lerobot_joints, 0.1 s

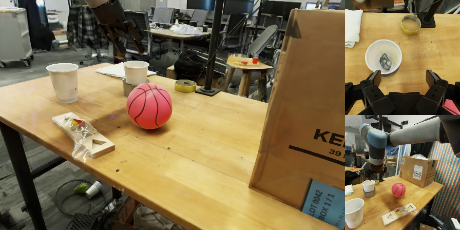R joints -177 -58 62 56 -260 183, 643 126 165, 50 -15 -85, -7 -99 13, 78. Camera 115 -371 312, 76 48 -44, 56 -83 6
{"j1.pos": -176.8, "j2.pos": -58.4, "j3.pos": 62.5, "j4.pos": 55.8, "j5.pos": -259.6, "j6.pos": 182.6, "grip.pos": 91}

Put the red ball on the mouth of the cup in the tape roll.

{"j1.pos": -171.9, "j2.pos": -66.6, "j3.pos": 79.8, "j4.pos": 42.4, "j5.pos": -239.3, "j6.pos": 210.9, "grip.pos": 100}
